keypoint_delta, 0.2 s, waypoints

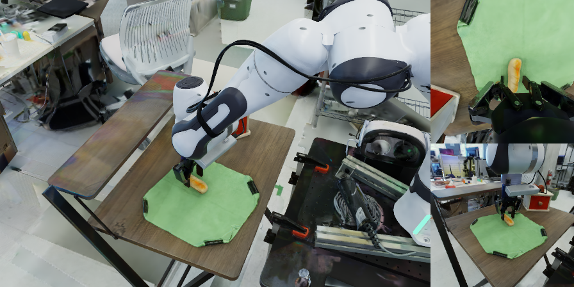R -65 851 811, -1 100 1, -64 0 -77, 54. Camera 874, 0 66 75, 100 0 0

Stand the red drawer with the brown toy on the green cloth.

R531462521488501495487497508
